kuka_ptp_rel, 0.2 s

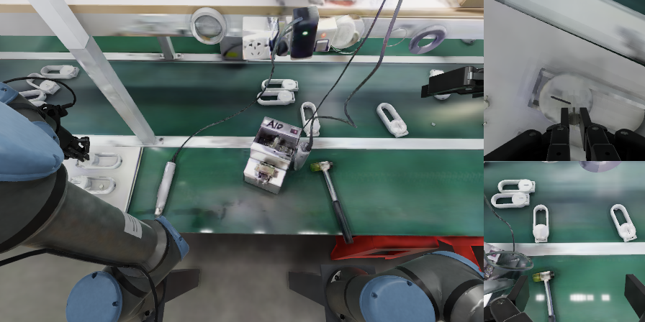R joints -71 -53 -111 -77 82 15, 369 -367 438, 50 1 -87, 1 -100 0, 88. L joints -42 -99 -123 -48 90 25, 405 558 66, 0 0 -100, 37 -93 0, 12. Camera 77 5 762, 42 1 -91, 1 -100 0

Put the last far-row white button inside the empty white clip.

R: GRIP(87.6)
L: PTP_REL {A1 -3.68, A2 1.53, A3 -2.11, A4 0.65, A5 0.30, A6 5.03}
L: GRIP(1.6)
